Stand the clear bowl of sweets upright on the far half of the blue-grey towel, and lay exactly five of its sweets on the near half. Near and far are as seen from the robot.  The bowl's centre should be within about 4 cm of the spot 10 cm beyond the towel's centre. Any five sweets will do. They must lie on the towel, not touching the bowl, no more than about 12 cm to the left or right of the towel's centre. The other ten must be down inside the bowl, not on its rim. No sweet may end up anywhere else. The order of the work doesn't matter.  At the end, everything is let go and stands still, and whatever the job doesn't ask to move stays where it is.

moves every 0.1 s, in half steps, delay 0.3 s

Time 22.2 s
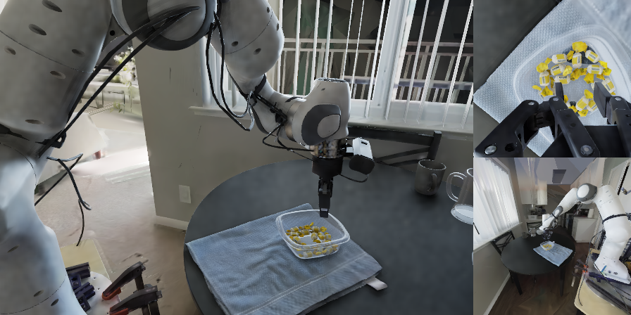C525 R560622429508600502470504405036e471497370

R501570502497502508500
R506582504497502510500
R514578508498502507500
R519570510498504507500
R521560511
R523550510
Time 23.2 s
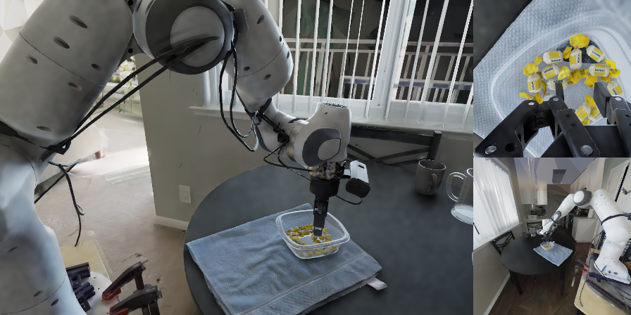C525 R557637427501600500469500405036e477504372

R516516509
R514516508
R514516508
R514514508
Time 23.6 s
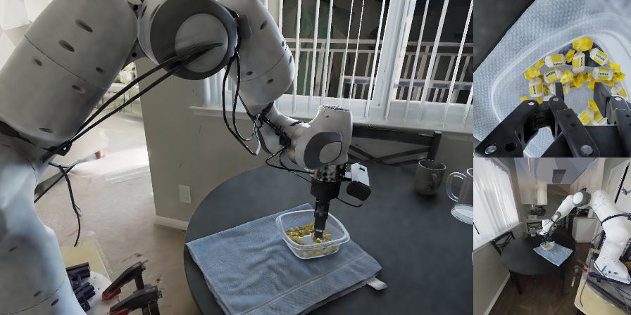C525 R558639428501600500469500405036e478506372

R509512507
R506506504
hold
R500504500
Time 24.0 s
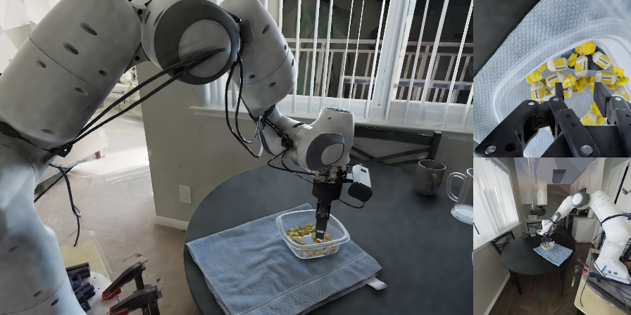C525 R559640428500600500468500405036e479507372

R499508498
R499512496
R499516496
R499516498
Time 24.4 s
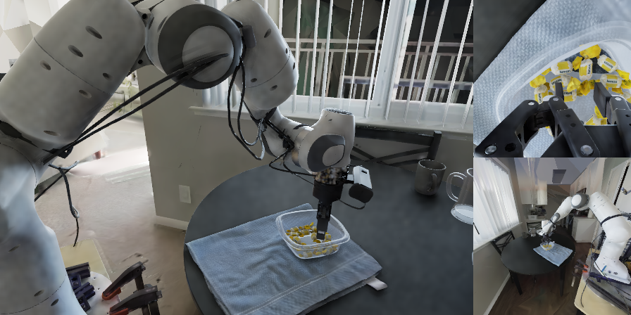C525 R560641429500600500468500405036e480509373

R500512500499500498463
R502506499501500497463
R503502501501500497467
R504498499501500497477
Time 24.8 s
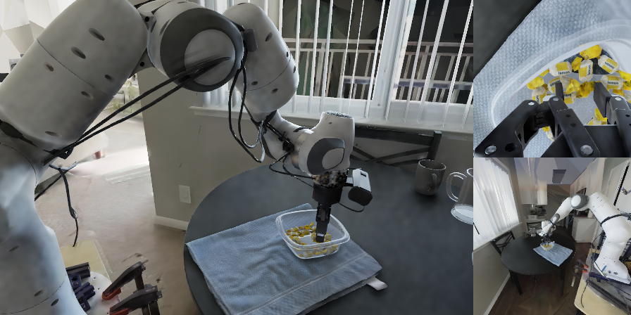C525 R559643429500600499468499405034e480510374

R504498499501500497486
R502500499501500497495
R499500498501500497495
R499500498501500497495
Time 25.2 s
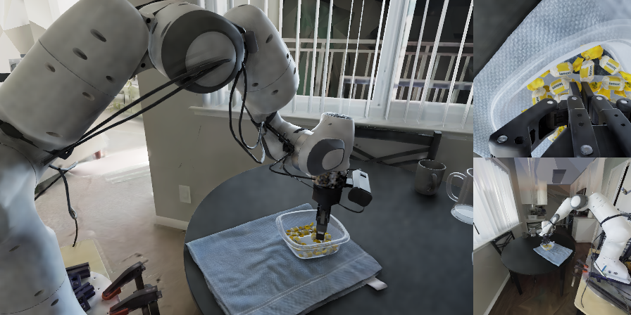C525 R559644429500600499469499405005e480510374

hold
hold
R497502497
R496502495
R496500495
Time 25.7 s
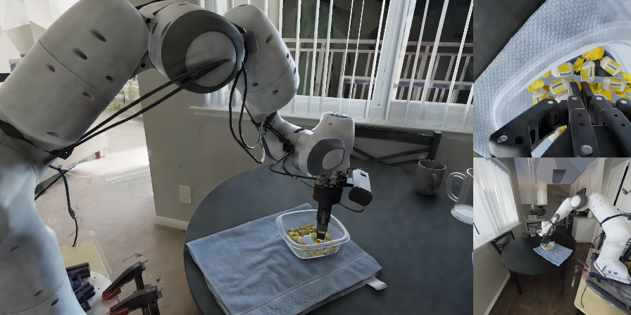C525 R560644429500600499468500405005e480510374

R496500495
R496500495
R496500495
R496500495
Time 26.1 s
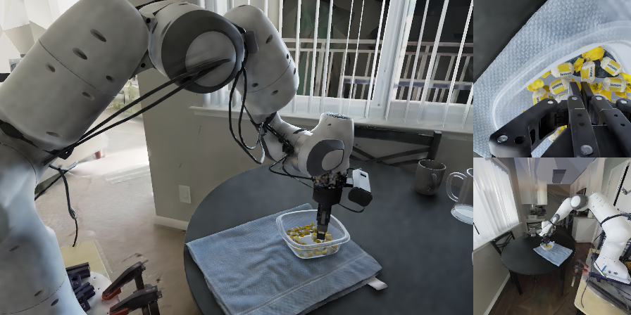C525 R560644429501600500469500405005e480510374

R496500495
R496500495
R496500495
R497500497
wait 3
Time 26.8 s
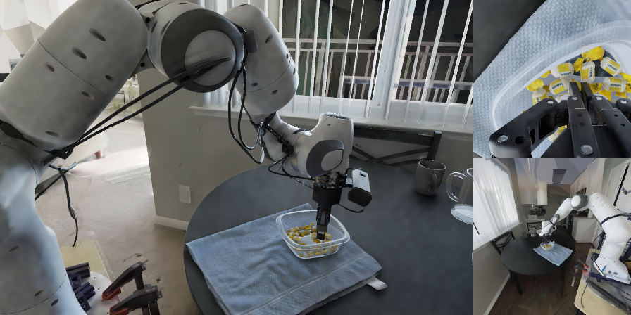C525 R560644429501600500469500405005e480510374

hold
R498478501
R498456501
R498416501499502503495
R500378504500504500495
R475360503502510499495
R447358501503514501495
R416398494503514503495
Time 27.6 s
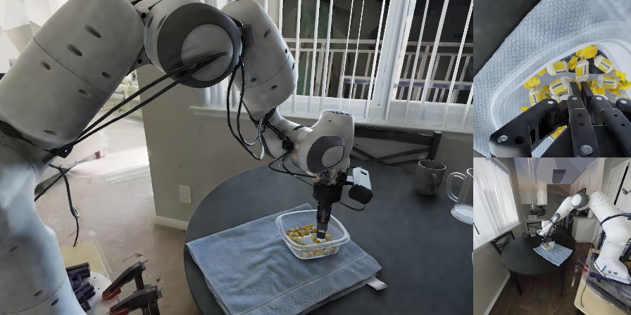C525 R559640428501600498468498405004e479507373

R399436490505514502496
R392466486505514502496
R394482485506514500496
R399486488507512497496
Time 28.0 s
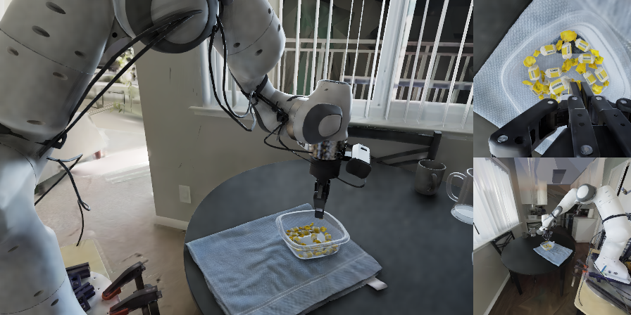C525 R554623426501600497463497407004e471496370

R402484491507512497496
R405480494507514497496
R406476496507514497496
R409476497507514495496
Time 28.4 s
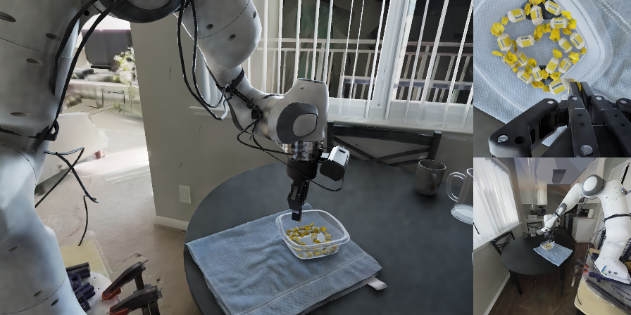C525 R540623422499600496458496409004e463489367

R409476499507514495496
R410478500509512495496
R413480502509512495496
R417494502509512495496
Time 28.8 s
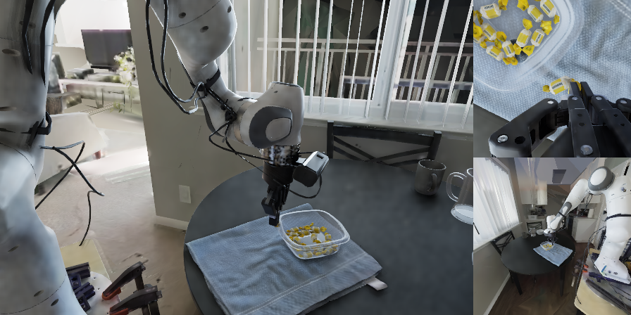C525 R523624418498600496452495412004e454482365

R423510502506514493496
R434518506506514493496
R454534514507512495496
R477542518506510493496
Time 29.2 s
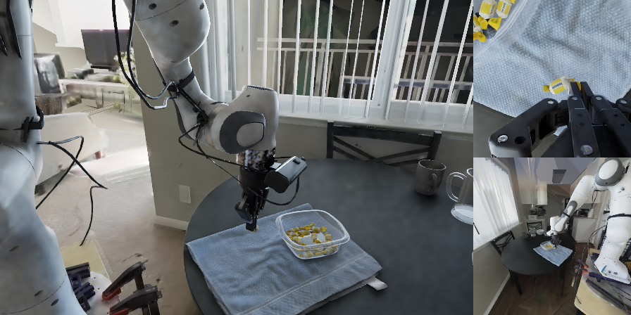C525 R508626414498600496447496415004e447478363

R495544521506508493496
R509532524507506495496
R519532527507504495496
R524528529505502496496
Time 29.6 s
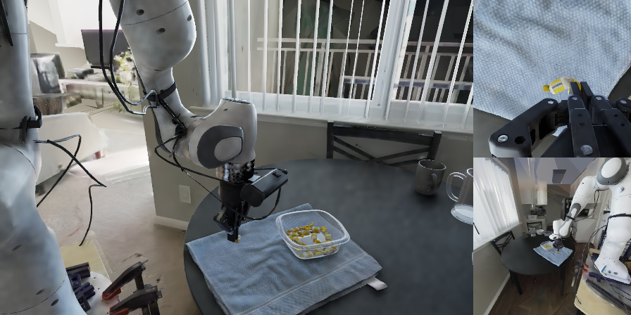C525 R498632412498600496442496419004e445478364

R527528530504502494496
R528526532504500494496
R528522534505500496496
R530518533505500496496
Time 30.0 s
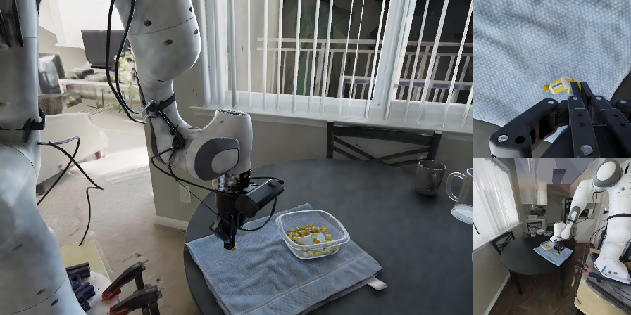C525 R496637411498600497440496420004e449480366

R533518535505500496496
R535518534504500494496
R535518536504500494496
R535514536504500494497
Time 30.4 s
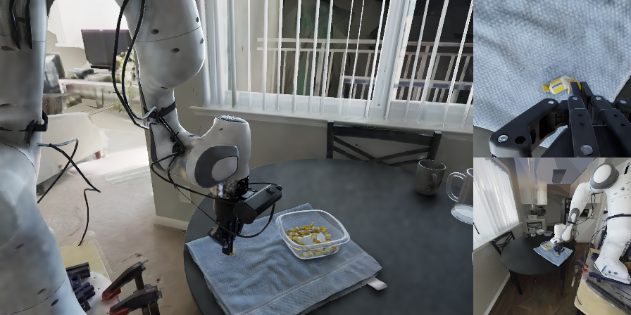C525 R495641411498600497440496420004e451481367

R535508536504500494497
R535502534504500494497
R535500534504500494497
R535498534504500494497
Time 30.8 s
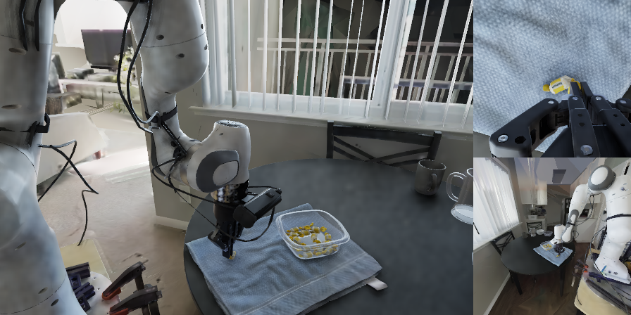C525 R495643411498600497440496420004e453483368

R535498534504500494497
R528500528
R518502519
R509504507
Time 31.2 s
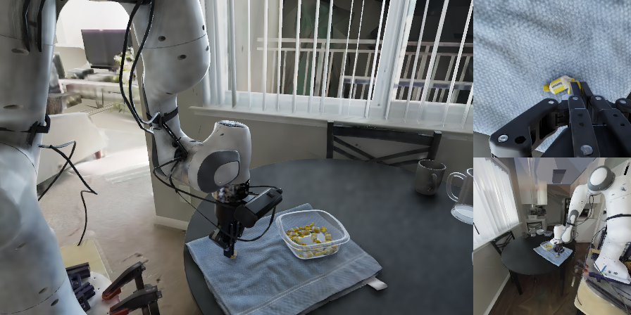C525 R496644411498600497440497420003e454483369

R503502501
hold
hold
R499496498
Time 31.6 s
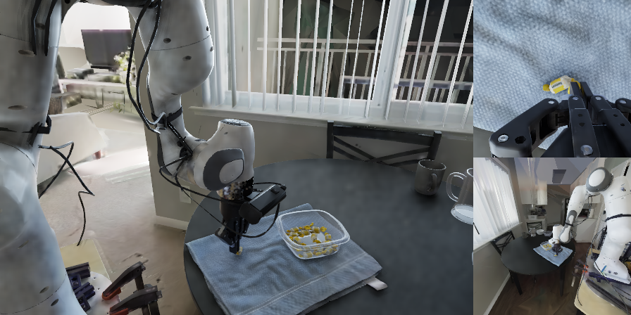C525 R499644415500600499440499420003e455484370

R499496498
R499496498
R499496498
R499496498
R499496498
R499496498
R499496498
R499496498
R499496498
R499498498
R497498497
R497498497
R497498497
R497498497500500500536
R497500497500500500536
R497500499500500500533
R499500498500500500524
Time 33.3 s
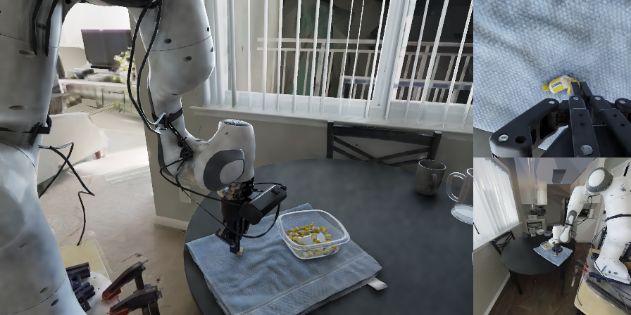C525 R499644415501600499440499420002e455485371

R500500500500500500515
R500500500500500500506
hold
hold
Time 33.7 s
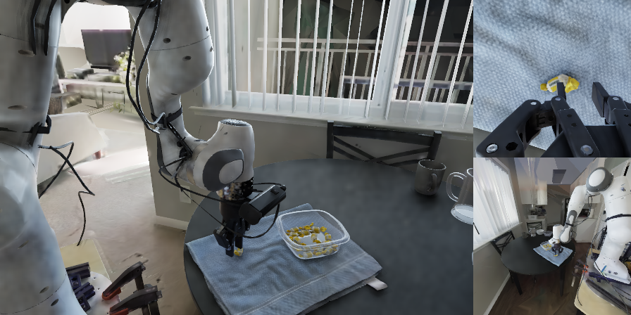C525 R499644415500600499440499420036e455484370

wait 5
R501468502
R501436502
R520400507496506501491
R538374509493514505491
R560394517491516505494
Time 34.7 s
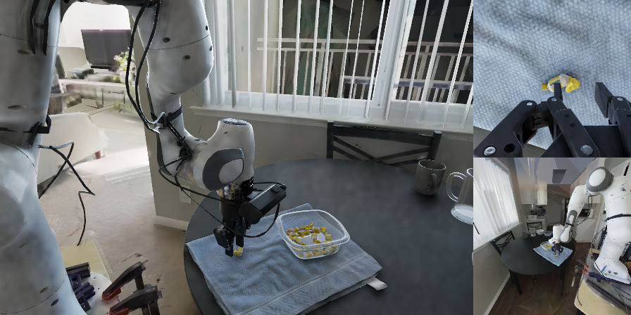C525 R499643415501600499440500420039e455484370

R577426526491516505500
R584464534492516507500
R564494531495514508500
R569512533495514508500
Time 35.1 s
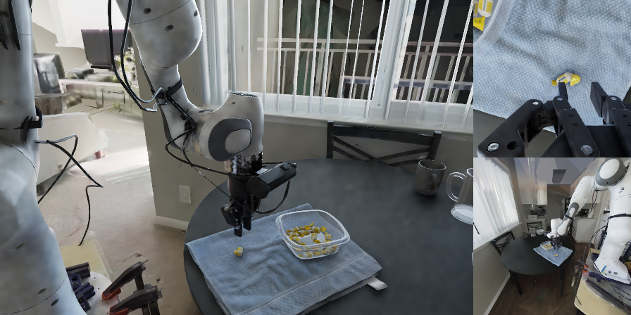C525 R506627416502600495435498424029e446478365

R578522534493516509500
R590526538491518510500
R578526534493514509500
R582526539492514507500
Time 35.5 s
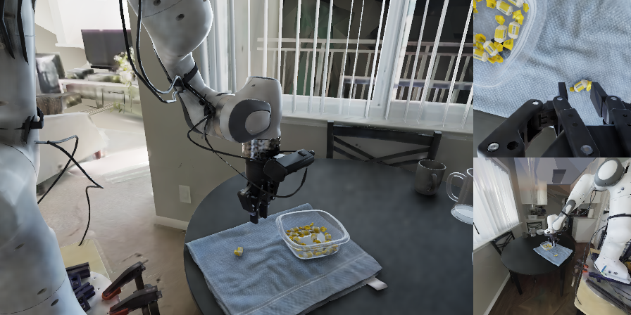C525 R516621419501600493430495428029e448479365

R584526540492514507500
R589524541490516508500
R567524534492512507500
R561526534491510505500
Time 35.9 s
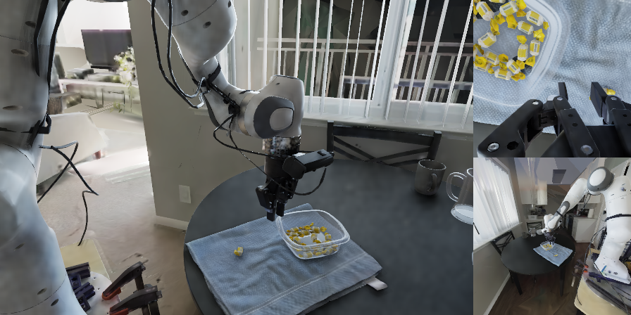C525 R526621421498600491426492433029e455484368

R551526532491508505500
R548524531491508505500
R544524530493508505500
R535524525495506504500
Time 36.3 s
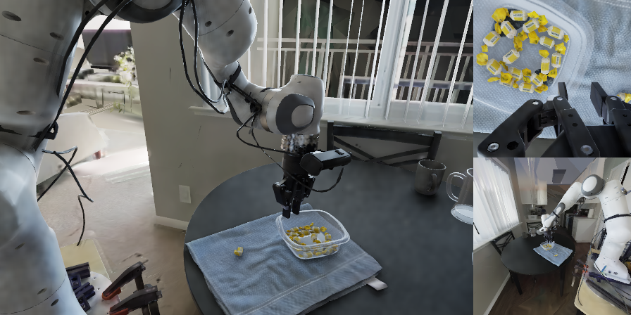C525 R537622424496599488421489439029e462490371

R528524521495504504500
R522522519495504504500
R522520519495502504500
R521520520495502504500
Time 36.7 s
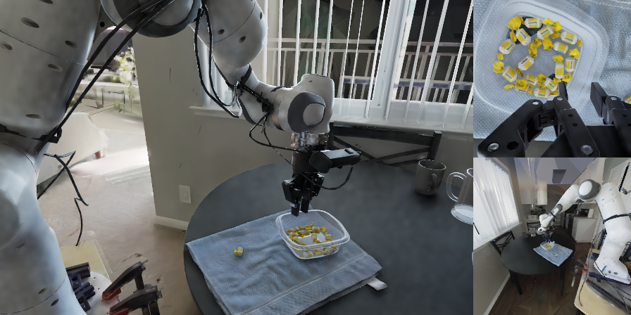C525 R543622427495599487420488442029e466494374

R521520520495502504500
R520522518495502504500
R515522516495502504500
R508522514
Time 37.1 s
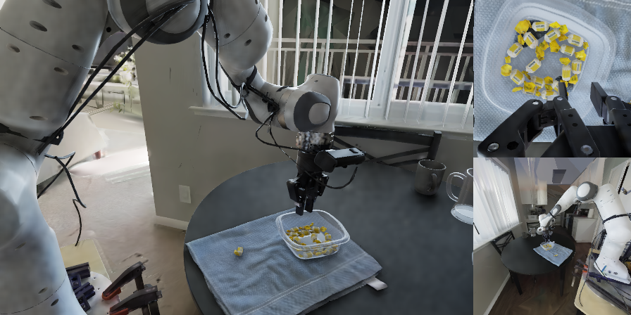C525 R546622428494599486419487443029e468496375

R503522514
R501522513
R500520511
R500520511
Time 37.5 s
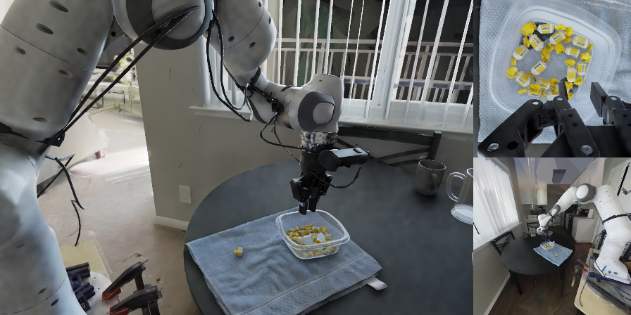C525 R548622428494599486418487444029e469498375

R500518511
R501514508
R502508506
hold
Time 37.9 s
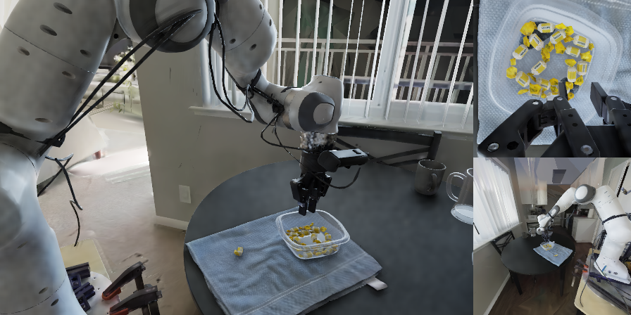C525 R548623429493599484419485444029e470499376

hold
R497496499
R496496500
R496496500
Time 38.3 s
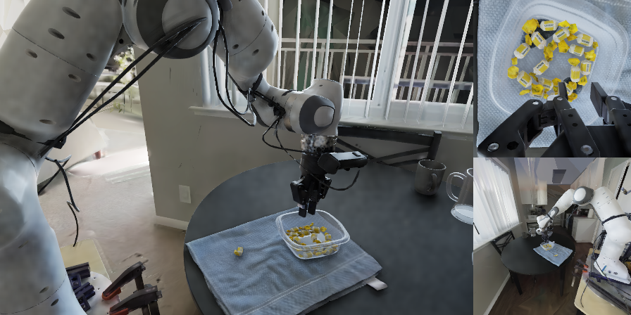C525 R548625430493598483419484444029e471501378

R496496500
R496496500
R496496500
R496498500
R495498498
R495496498
R497496497
R497498497
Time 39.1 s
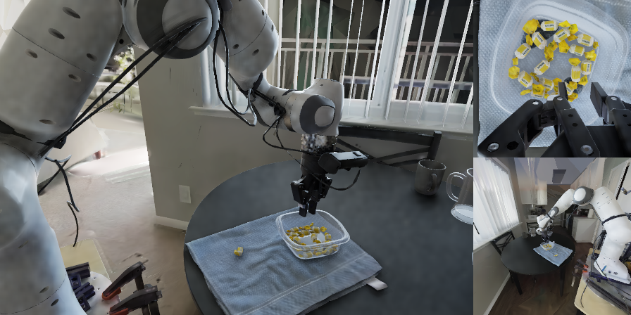C525 R548625430492598484418484444029e471501378

R497498497
R497498497
R497500497
hold
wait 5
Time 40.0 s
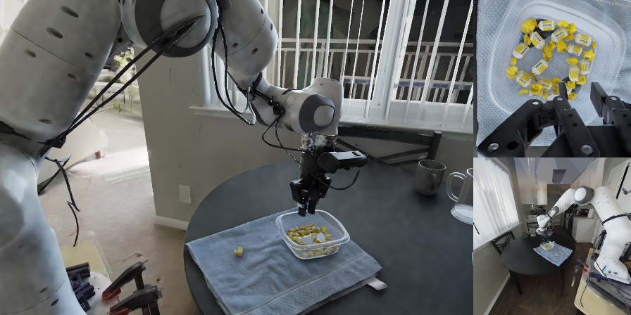C525 R548625430492598484418484444029e471500378

R495528493500500504500
R489556487497500508500
R489566487495502508500
R491576488495502510500
R497574493495502508500
R502566495495502508500
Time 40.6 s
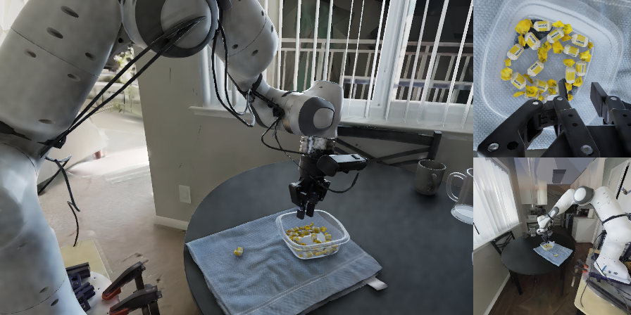C525 R546627428490598483419482445029e471501378

R508556499496502506500
R511548502
R512540504497502503500
R516530507
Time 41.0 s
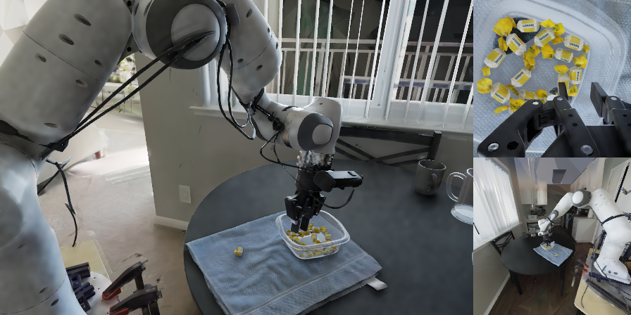C525 R543636425485597480419477446029e474505379

R516522509
R516516509
R516514509
R516512507
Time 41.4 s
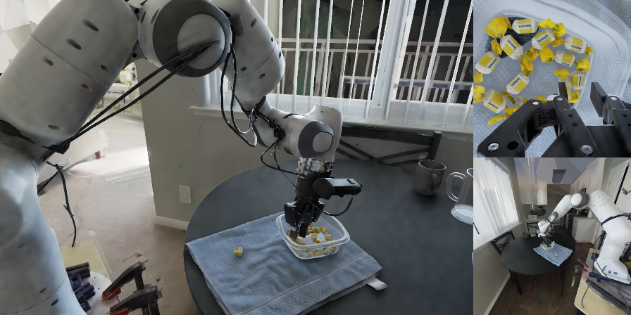C525 R542640425483596479420475446029e475507379

R516514507
R513512506
R508510505
R505506502
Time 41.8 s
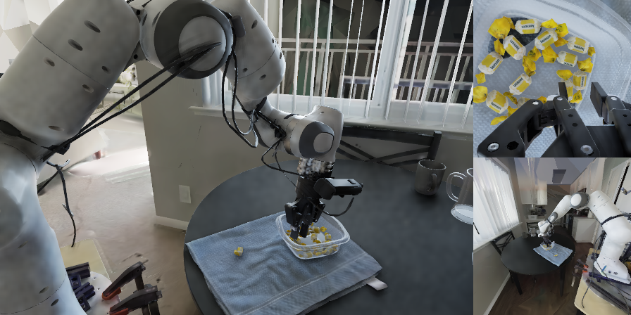C525 R543640425483596479420475446029e476508380

hold
R498504501
R495508498
R494510496
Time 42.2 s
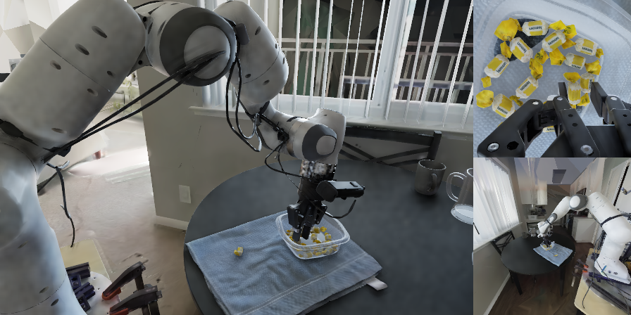C525 R544642425483596479419474447029e477510380

R494514496
R496516495
R497512497499498498470
R500508500501498497470
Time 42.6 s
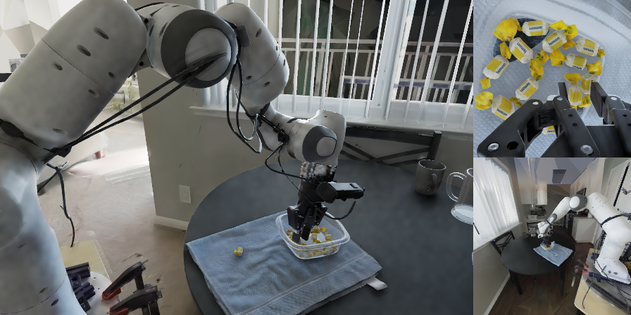C525 R544643425482596479420474447029e478511380

R501502502501498497474
R503500501501498497483
R503500501501498497487
R501502502501498497487
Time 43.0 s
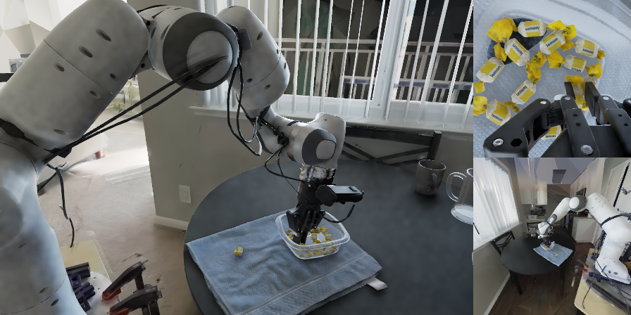C525 R543645425481596479420473447015e478512381

R501502502501498497487
hold
hold
hold
R498500494
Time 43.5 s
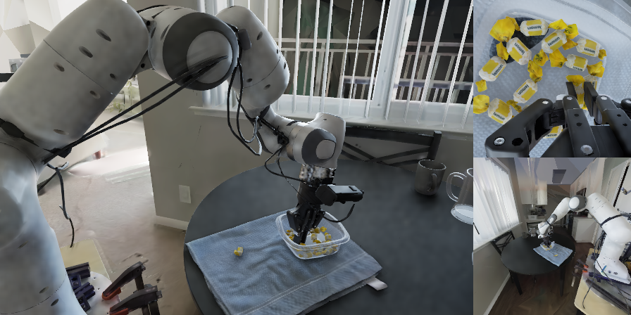C525 R544645425482596479420473447013e478512381

R498500494
R498500494
R498500494
R498500494
R498500494
R498498494
R498498494
R499498496
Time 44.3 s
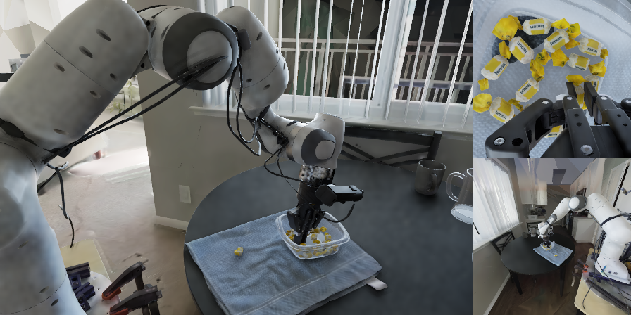C525 R544645425483596479420474446013e478512381

R497500497
hold
hold
hold
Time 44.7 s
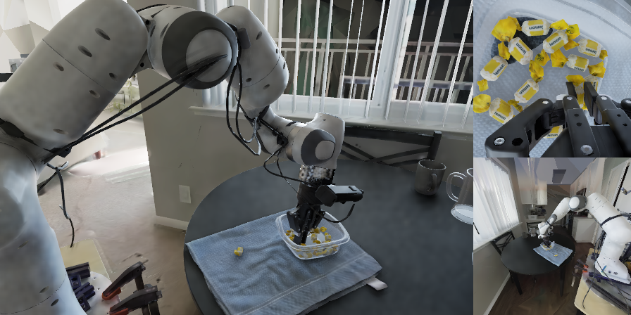C525 R544645425483596479420474446013e477511381

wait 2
R504476505
R509452512
R514410520501504497490
R520372529502508495490
R494360511505514492490
R461364494506522489490
R426406469507524491490
R408446452507522491490
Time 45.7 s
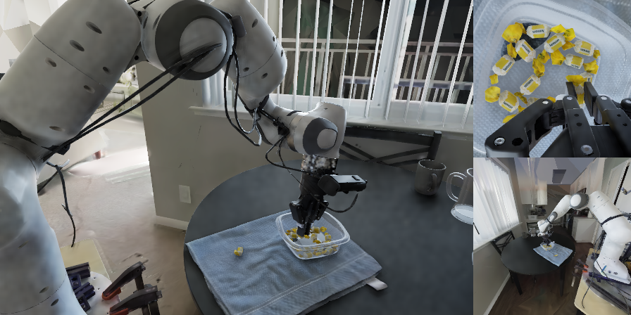C525 R546638425485597479419476446013e476508380

R403476443507522491490
R424488452508518493490
R428490453508518493490
R431488454510518492490
